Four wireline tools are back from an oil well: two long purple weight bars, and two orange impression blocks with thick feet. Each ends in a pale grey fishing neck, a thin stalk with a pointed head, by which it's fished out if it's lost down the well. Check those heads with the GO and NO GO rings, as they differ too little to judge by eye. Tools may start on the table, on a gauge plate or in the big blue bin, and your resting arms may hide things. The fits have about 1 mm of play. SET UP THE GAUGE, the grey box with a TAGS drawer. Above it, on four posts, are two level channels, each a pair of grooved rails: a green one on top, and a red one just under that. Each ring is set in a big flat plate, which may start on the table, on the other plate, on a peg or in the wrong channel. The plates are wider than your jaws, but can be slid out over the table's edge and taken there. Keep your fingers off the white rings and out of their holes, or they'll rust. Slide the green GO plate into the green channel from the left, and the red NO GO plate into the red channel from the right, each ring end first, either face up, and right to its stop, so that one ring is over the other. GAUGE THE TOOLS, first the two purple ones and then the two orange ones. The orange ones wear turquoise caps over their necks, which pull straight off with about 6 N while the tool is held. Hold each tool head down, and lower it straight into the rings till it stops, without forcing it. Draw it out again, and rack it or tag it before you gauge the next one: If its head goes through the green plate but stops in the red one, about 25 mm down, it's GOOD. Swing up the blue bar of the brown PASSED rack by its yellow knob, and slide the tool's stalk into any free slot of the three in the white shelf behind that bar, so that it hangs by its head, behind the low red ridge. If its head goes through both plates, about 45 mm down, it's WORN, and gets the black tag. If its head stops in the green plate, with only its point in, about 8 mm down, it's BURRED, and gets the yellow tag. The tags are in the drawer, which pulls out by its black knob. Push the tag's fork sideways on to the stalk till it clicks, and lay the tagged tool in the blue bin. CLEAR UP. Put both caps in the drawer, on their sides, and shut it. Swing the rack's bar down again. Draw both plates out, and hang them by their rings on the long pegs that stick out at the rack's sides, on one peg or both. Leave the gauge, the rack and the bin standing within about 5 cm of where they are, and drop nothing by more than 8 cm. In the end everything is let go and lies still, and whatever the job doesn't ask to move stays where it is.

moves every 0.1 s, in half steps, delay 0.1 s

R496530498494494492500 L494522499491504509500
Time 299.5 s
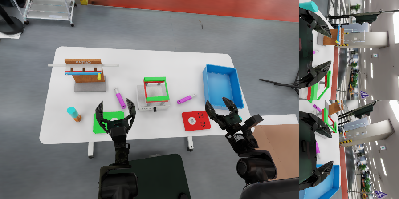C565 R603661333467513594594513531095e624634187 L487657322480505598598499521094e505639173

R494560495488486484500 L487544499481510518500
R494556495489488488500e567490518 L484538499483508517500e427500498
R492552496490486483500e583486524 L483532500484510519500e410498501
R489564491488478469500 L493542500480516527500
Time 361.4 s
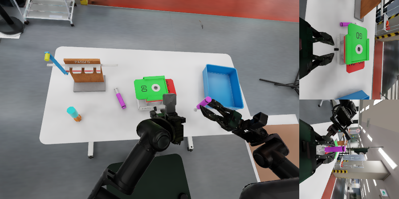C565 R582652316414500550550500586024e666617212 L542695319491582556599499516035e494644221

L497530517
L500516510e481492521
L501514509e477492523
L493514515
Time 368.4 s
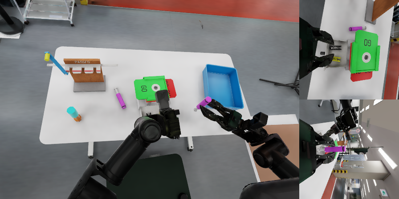C565 R582652316414500550550500586024e666617212 L537695310492593536597499524041e484640228

L487502517496498501500
L492502513494498499500e485484530
L495498511e485486523
L494496509
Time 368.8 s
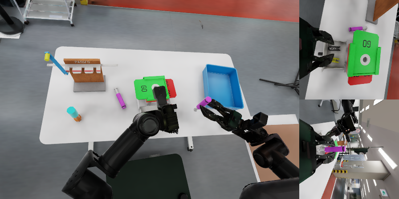C565 R582652316414500550550500586024e666617212 L535696312492594532597499526041e481637233

hold
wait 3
L500520503
L498538501
L496542498
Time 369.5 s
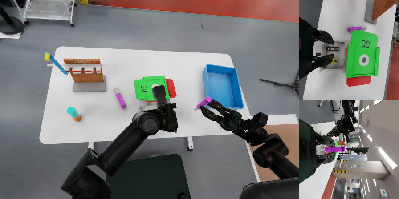C565 R582652316414500550550500586024e666617212 L535698313492594533597499526041e480637234

L499528496
L499524496e489492508
L500524497e488492511
L494520502
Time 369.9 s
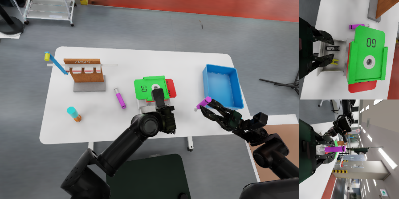C565 R582652316414500550550500586024e666617212 L535704313492594533597499526041e480636234

L497516502
L500514500
L502510499
L502510499
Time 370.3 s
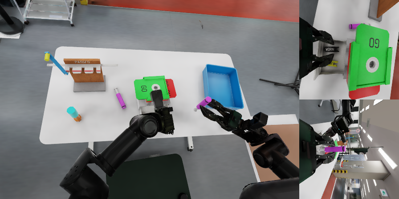C565 R582652316414500550550500586024e666617212 L534707313491594533597500526041e479636235

L503514498e493494510
L503512498e491492511
L496504501
hold
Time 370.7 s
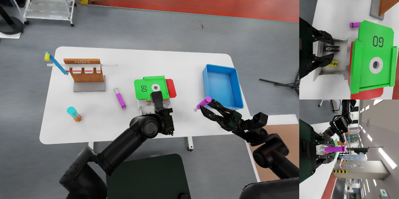C565 R582652316414500550550500586024e666617212 L535709313492594533597500526041e478635236

hold
hold
hold
L501498502501500502460
L501498502501500502460
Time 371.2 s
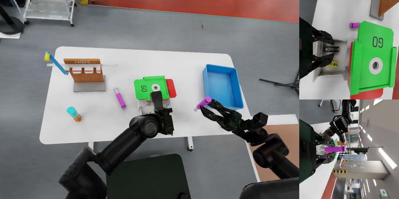C565 R582652316414500550550500586024e666617212 L534709313491594533597500526036e478635236

L502498499500500500469
L503498500500500500476
L500500500500500500475
L500500500500500500475
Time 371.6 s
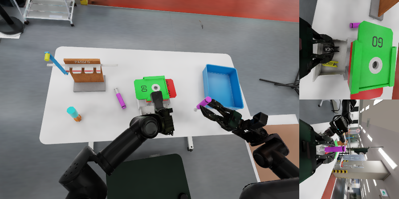C565 R582652316414500550550500586024e667617212 L535709313491594533597500526025e478635236

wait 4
R471500501486504500490
R442498502474506501490
R438490493480502502490
R437490494477506502490
R430492498470508502490
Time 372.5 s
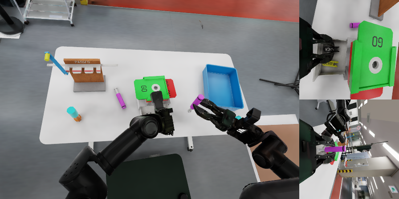C565 R573652317417508554555513582024e668616213 L535709313491594533597500526025e478635236

R449486494482502503490 Le491492509
R454486498482504503490 Le491490511
R447496501470510502490 L497500502
R443486496472506503490 L501470502
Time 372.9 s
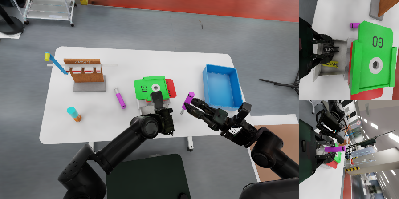C565 R563652317420519557560530575024e668617215 L535709313491594533597500526025e477634237

R453484499480504502490 L500440500
R461488503480506502490 L501424504
R458488500475508503490 L503432488512500496490
R457488501471508504490 L508440467523500491490
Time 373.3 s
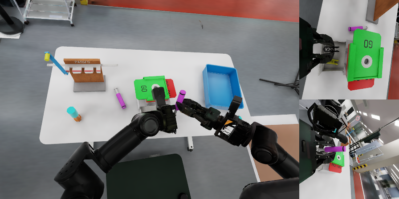C565 R554652317423529556563544564024e665620220 L535697313491593535597500526025e474633237

R468486503482504503490 L507472461513502493490e461498466
R472486505482506503490e466530522 L509476457516502491490e458498459
R467494502470510502490e455538527 L509460461531500488490
R462486505468510503490 L512460452533502484490
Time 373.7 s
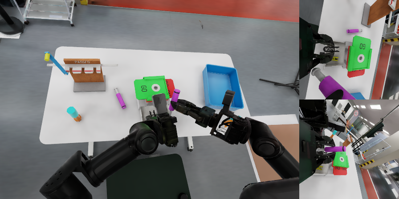C565 R548652316426540554566556550024e659626225 L535687309496586551596489525025e467634229

R465484510470510502490 L510464456531502485490
R467490506468510503490 L513462464531502485490
R465490503466510504490 L514464468530502484490
R467492502466510504490 L513470474530504484490
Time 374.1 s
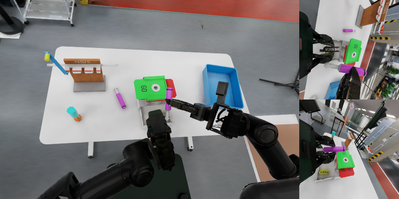C565 R543651317430552548569566528024e650632232 L536676305503568573595474520025e460633214

R470492502466508504490 L511474477531502485490
R476494505468510503490 L505482479530502486490e491496440
R479494505468512503490 L505486479528502485490
R478496501466510504490 L500490483528500485490
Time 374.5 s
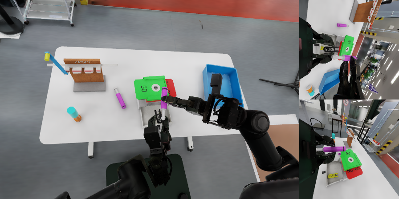C565 R538650316432562539569572505024e641635239 L538667304511545589591460509025e457633203

R480496502465510503490 L504492485531500485490
R481496504467510502490 L504494485531500485490
R481494504468510503490 L505494487531500485490
R488496504480506502490 L505494489531500485490
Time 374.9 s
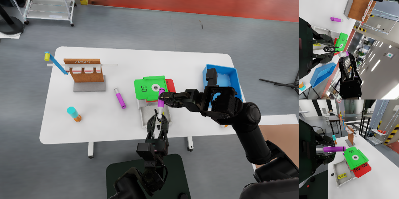C565 R535650316434570527568571480024e634637245 L537662303514519597587451497025e459634195

R492496503e517488520 L506496491530500486490
Re529484516 L504502492516500491490
L504500495519500489490
L502486496531502485490
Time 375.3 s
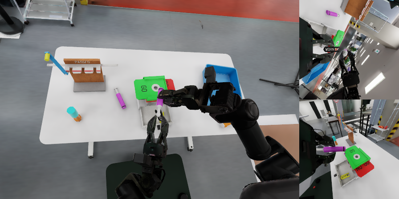C565 R534650317434571524567570475024e635635248 L538660302514498599583446487025e466637193

L502500496519500492490
Re521488509 L502498499519500492490e547518504
Re526484513 L500484497531500485490
L498500497517498490490
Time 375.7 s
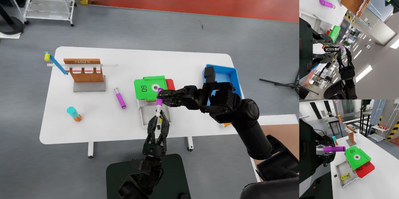C565 R534650317434571524566570475024e636635249 L538657302515478596579444475025e474641194

L504504499
L502496499
L500496500
L500496500
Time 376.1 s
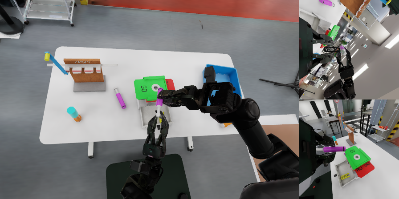C565 R534650316434571524567570475024e637634250 L538658302513474596578443474025e480643195

L502496499
hold
hold
hold
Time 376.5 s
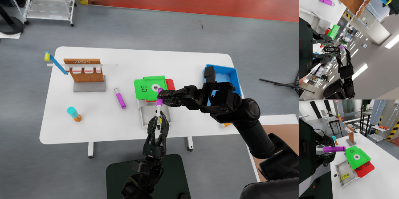C565 R534650317434571524567570475024e637633250 L538657302514473595577443473025e480643195

hold
L503496498491488504490
L508492494480478507490
L507490490476474505490
L506492488476474505490
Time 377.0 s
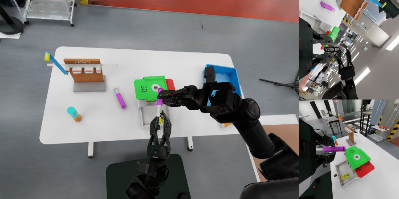C565 R534650317434571524567570475024e638633250 L539656301505482598582444486025e481642191

L504494492487486502490
L500496497496496498490
L496502501
hold
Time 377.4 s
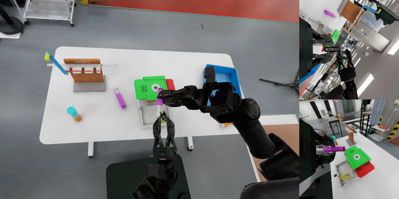C565 R534650317434571524567570475024e638633250 L540655300497490599583445497025e483642187

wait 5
L491490501
L482478503498500501490
L479474505
L482476506
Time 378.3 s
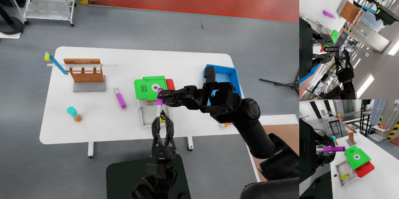C565 R534650317434571524567570475024e638633250 L538653301496491600583445498025e481641186

L482476506
L482474506
L485476506501500494490
R504506499 L484474509501498487490
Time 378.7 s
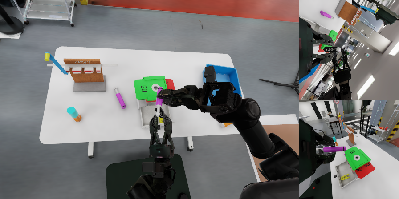C565 R533649317433570524566571475024e637633250 L536650301497493600583445499025e477640186

R506508498 L486476508499494478490
R505510497 L487480507500490468490
R505512497 L489482505499490464490
R508512497 L488484504500490466490
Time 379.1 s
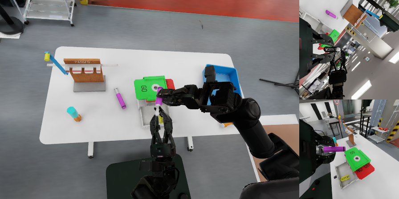C565 R533648317433570524565572476024e637633250 L535648302494497600573432503025e479641185

R508512497 L486486505498490467490
R508512497 L486486505497490468490
R508512497 L486488505502494496490
R508512497 L485488503508500521490
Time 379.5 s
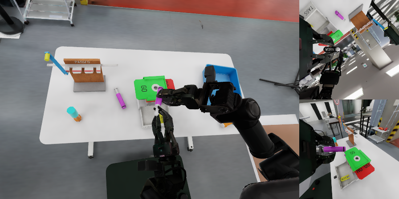C565 R533648317432570524565572476024e637633250 L536647302489502599559419508025e483642185

R509512499 L485492506508504531490
R507512500 L486490505509506533490
R506510501 L486486508512506533490
R506508501 L487484507512506533490e473492500
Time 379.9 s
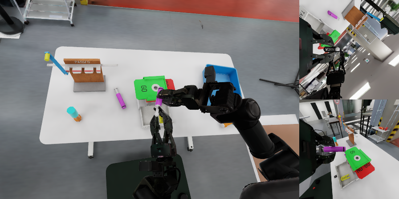C565 R533649316433570524566571475024e637633250 L535648302493497600574433503025e479641185

R503504500 L492488506507502520490e488494497
L491486504505500504490
L491486504
L491484504
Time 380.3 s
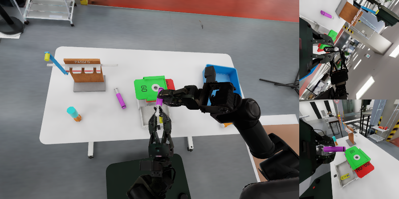C565 R534649317434571524566571475024e638633250 L535648302497494600582443499025e476640184

L491484504
L491484504
L492486503
L493486505
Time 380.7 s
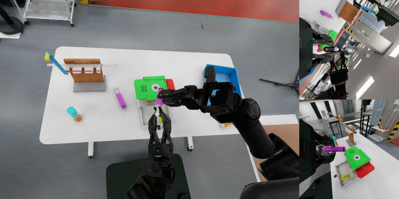C565 R533649317433570524566571475024e638633250 L534648302497494600582442499025e476640185

L493486505
L495488503
L495488503
L493488505
L493488505
L495488503
L495488503
L495488503
L495488503
L495488503503498500523
L495488503503498500523
L496492505502498499519
R493488500 L509518496496502501508
R493488500 L509516496
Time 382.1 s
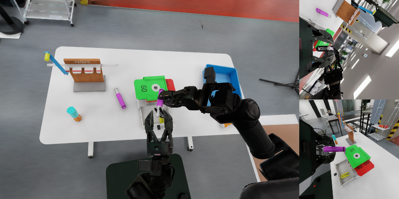C565 R535651316435572523568569475024e638633250 L532644303495490599581442499046e476640185

R494490502 L507510495
R497494502 L503506498
L502504499
hold
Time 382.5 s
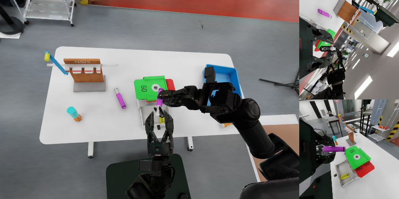C565 R534650316434571524567570475024e638633250 L533645303495492600582442499047e476640185

hold
L501506470
L501508440
L503514424
L502512447
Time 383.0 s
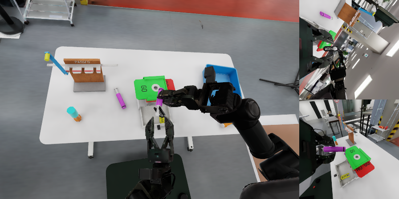C565 R534650316434571524567570475024e638633250 L533646295496491599582442498047e475638181

Re517490507 L481526494490500500500
Re519488509 L461538528484500502500
R503504498 L452536539485500503500
L467516529492500503500
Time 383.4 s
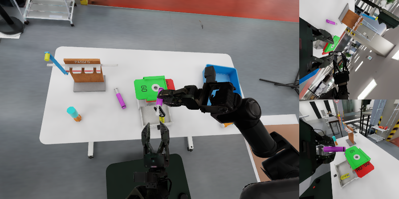C565 R534650317434571524567570475024e640632251 L529654294496501600582442504047e472636179

R525512511505494494490 L468516530492500503500
R550520526511486487490 L461530538490500503500
R565524540511486485490e550454533 L451532545488500504500
R548514532507492490490 L464518533492500503500
